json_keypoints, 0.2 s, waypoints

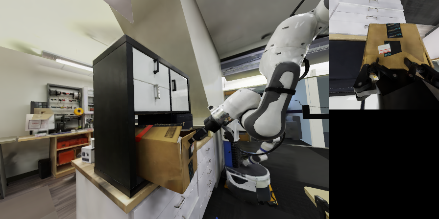R 588 -14 225, 76 4 -65, -5 100 0, 88. Camera 380 524 370, 57 -82 5, -82 -57 -5
{"arm": {"points": [497.0, -19.1, 302.8, 591.0, -68.5, 225.0, 585.9, 39.6, 225.5]}}

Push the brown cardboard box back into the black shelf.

{"arm": {"points": [517.6, -27.7, 307.0, 612.0, -79.6, 231.4, 609.0, 28.5, 230.7]}}
